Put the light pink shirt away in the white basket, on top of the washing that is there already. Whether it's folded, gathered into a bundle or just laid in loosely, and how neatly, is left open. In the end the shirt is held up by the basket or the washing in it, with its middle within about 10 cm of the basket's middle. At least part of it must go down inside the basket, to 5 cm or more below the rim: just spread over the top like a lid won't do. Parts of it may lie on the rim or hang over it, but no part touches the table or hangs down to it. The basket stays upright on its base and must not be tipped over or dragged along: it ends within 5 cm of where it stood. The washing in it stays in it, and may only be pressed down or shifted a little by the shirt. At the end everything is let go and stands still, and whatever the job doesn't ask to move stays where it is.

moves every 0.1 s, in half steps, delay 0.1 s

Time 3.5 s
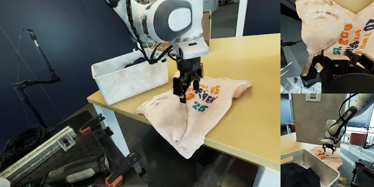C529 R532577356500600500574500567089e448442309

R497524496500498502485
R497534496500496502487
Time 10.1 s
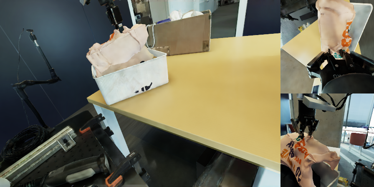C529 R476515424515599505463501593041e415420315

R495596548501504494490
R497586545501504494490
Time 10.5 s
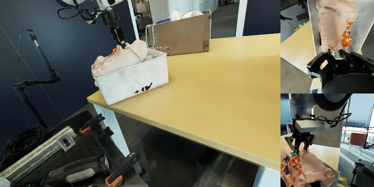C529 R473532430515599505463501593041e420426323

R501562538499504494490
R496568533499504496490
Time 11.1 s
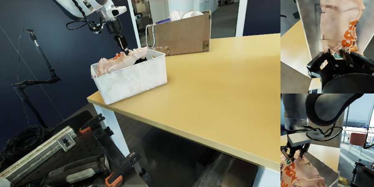C529 R474542436517598505463502593041e423432329

R488524511
R494514509
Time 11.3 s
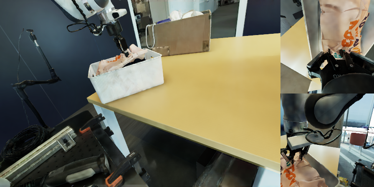C529 R473544436516599505463502593041e424433330

R500504508501504496490
R502496508501504494490
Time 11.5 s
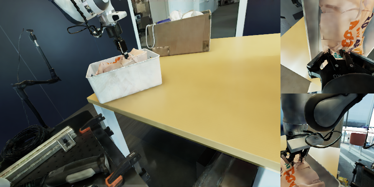C529 R472546437516599504463502593041e424434330

R502494508
R501494504
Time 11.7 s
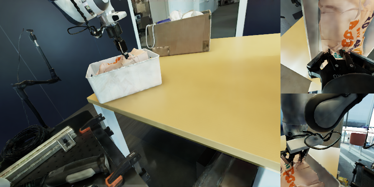C529 R472546437517598504464502593041e424434331

R502496502
hold
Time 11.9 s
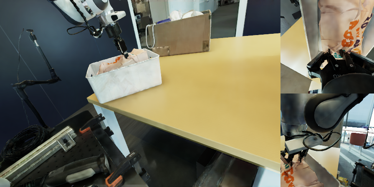C529 R472546438518598505465502594041e423434331

R504500497
R506498497
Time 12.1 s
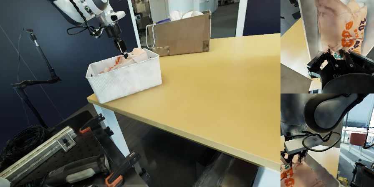C529 R472546438518598505465502594041e423434331

R507496497
R506496497
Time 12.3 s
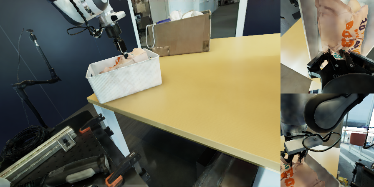C529 R472546438518598504465502594041e423434331

R504496497
R502496498
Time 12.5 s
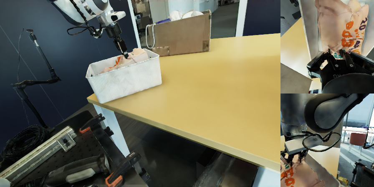C529 R472546438519598504465502594041e423434331

hold
hold
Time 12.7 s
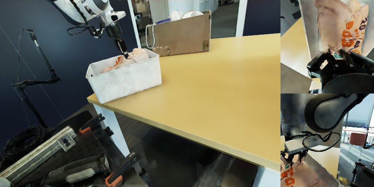C529 R472546438519598504465503594041e423434331

hold
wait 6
R500498498500498500525
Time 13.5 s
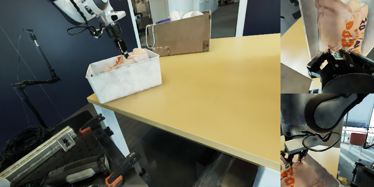C529 R472546438519598504465502594041e423434331

R500498498500498502525
R500500498500500502525
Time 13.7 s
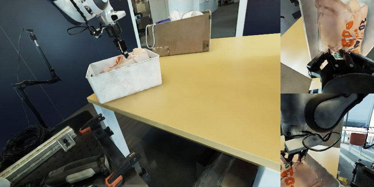C529 R472545438519598505465502594044e423434331

R499502496500500502518
R497504496500500502509
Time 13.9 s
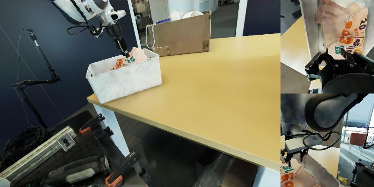C529 R473545438519598505465502593061e423434331

R496504499
R494504499
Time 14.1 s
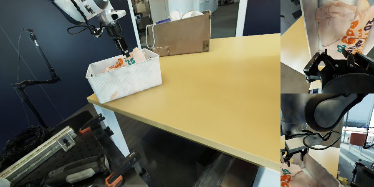C529 R473545438519598505465502593066e423434331

R494504499
R494504499
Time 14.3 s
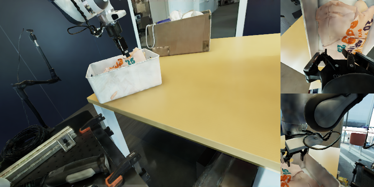C529 R473545438519598505464503593066e424434331

R494504499
R494502501
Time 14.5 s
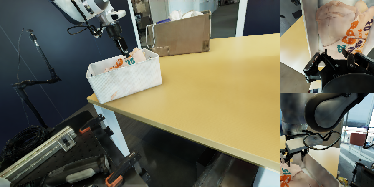C529 R473545437519598504464503593066e424434331

R496502501
R493476497500500502523
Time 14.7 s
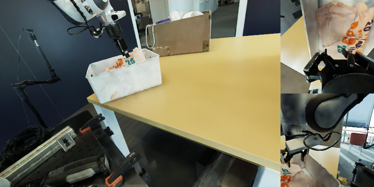C529 R473545437519598504464503593066e424434331

R493450493500502502523
R487406486500500500521
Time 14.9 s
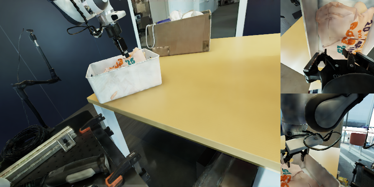C529 R472545438518598505464502593072e423434330

R483370475498500500512
R477348466
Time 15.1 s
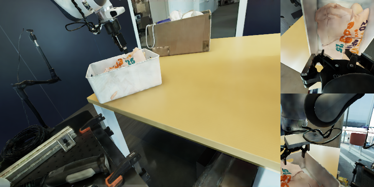C529 R472539438518598507464500593088e422432329

R475338458
R475360458494502499500
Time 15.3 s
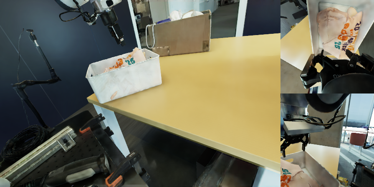C529 R471528437518598507464500593089e419428325

R480386461494502499500
R484424469
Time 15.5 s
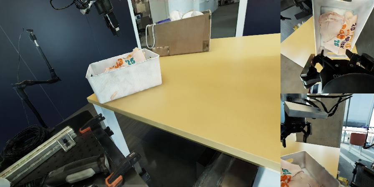C529 R470519436518598507464500593089e416424322

R489450476
R494476481
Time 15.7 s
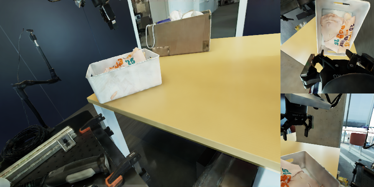C529 R468510434519598507464501593089e413421319

R497490486
R498496488
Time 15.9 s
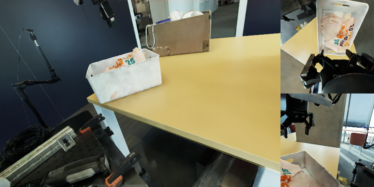C529 R468508433519598506464501593089e413421319

R498498488
R498498490
R498496490
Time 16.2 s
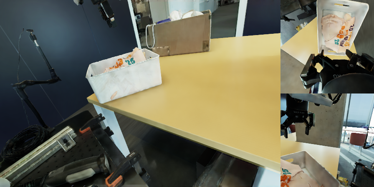C529 R468508433519598506465501593089e413421319

R498496492
R499494496
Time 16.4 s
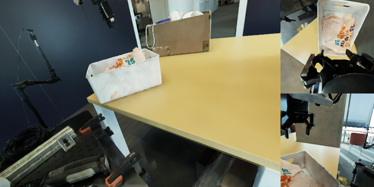C529 R467509432519598505465502594089e413421319

R500494500
R500496502
